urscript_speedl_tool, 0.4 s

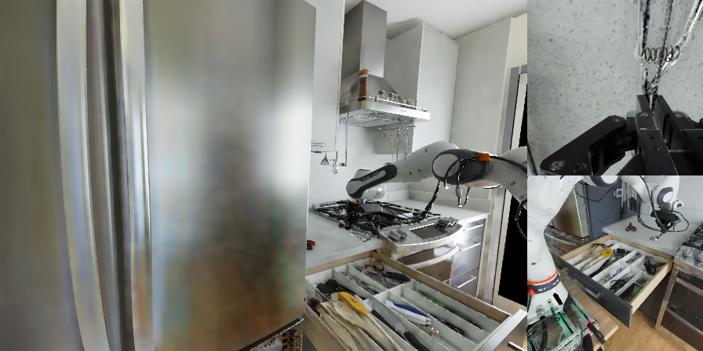R 491 391 1070, -12 98 18, -89 -3 -45, 11. Camera 450, 0 9 100, 100 -2 0

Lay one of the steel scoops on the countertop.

speedl(in_tool([-0.042, -0.027, 0.032, 0.01, 0.01, 0.02]), a=5)
rq_move(255)
